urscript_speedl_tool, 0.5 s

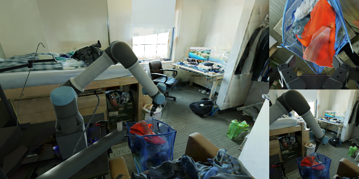R 169 650 977, -19 98 10, -45 1 -89, 81. Camera 1434, 0 39 92, 100 0 0

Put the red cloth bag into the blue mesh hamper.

speedl(in_tool([-0.001, 0.000, 0.001, 0.00, 0.00, 0.00]), a=5)
rq_move(12)
